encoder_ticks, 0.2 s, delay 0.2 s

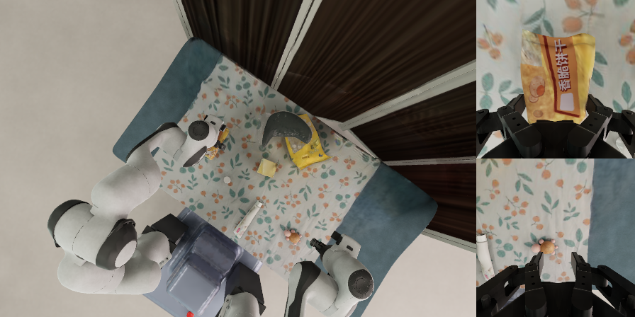R joints 12 -12 -18 -142 -5 130 -47, 450 -299 222, 0 0 -100, -1 -100 0, 41. L joints 33 26 -26 -126 19 148 -57, 556 298 53, 1 -2 -100, 7 -100 2, 85. Camera 518 121 1217, 3 3 -100, 56 -83 0
2189,1909,1841,435,1990,3530,1514,41,2420,2343,1749,619,2267,3734,1398,85

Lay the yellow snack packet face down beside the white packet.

2273,1920,1835,451,2211,3517,1450,42,2582,2157,1518,484,1812,3666,1710,85
